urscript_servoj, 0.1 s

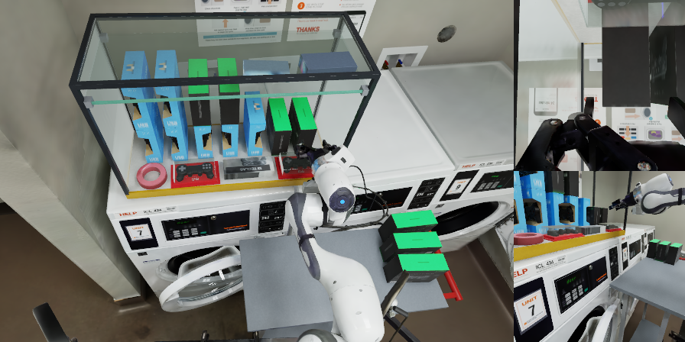R joints 84 -46 -94 -102 -46 168 -2, 727 -302 184, 92 0 -39, 0 100 0, 74. Camera 4 -12 1028, 58 -8 -81, -5 -100 7
servoj([1.4625, -0.8017, -1.6374, -1.7717, -0.8106, 2.9368, -0.0310])
rq_move(40)

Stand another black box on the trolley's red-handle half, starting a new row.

servoj([1.5327, -0.8394, -1.6542, -1.7050, -0.8043, 2.8979, -0.0652])
